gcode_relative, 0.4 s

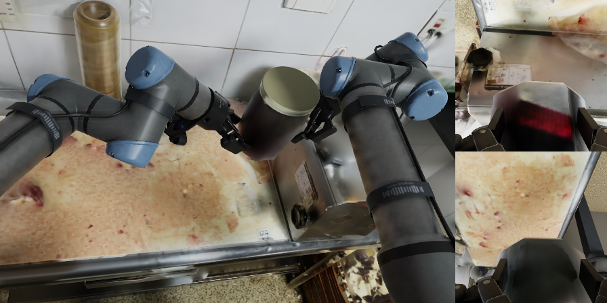R 467 -363 391, -6 60 -80, -100 -10 0, 73. L 453 -245 382, 7 -73 -67, 100 10 -1, 73. Camera 5 1 969, 54 -27 -80, -16 -96 22

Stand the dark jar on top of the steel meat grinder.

T1 G91 G1 X-3.4 Y-20.7 Z0.6 A0.0 B0.0 C0.0 S71.8
T2 G91 G1 X-3.8 Y-21.5 Z0.5 A0.0 B0.0 C0.0 S71.8
